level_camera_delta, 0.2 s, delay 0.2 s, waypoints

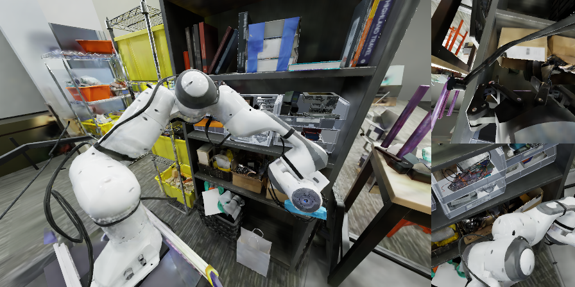R 385 510 505, 45 53 72, -88 16 44, 88. Camera 790, -3 47 88, 100 6 0

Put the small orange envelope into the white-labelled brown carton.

R502500501500500500501
